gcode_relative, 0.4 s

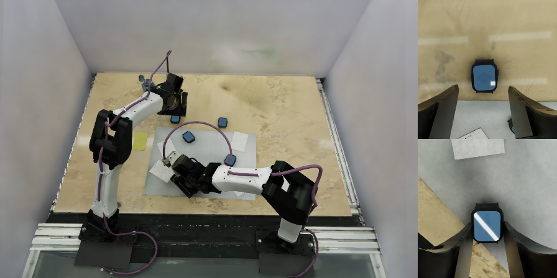R 179 45 35, 31 43 -85, 81 -58 1, 41. L 494 139 58, 55 0 -84, -2 -100 -1, 65. Camera -156 -34 966, 50 1 -86, 6 -100 2

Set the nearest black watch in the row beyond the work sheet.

T1 G91 G1 X52.4 Y-21.2 Z22.8 A2.5 B-0.8 C-8.4 S35.2
T2 G91 G1 X1.0 Y-0.2 Z2.5 A0.0 B0.1 C0.0 S66.4
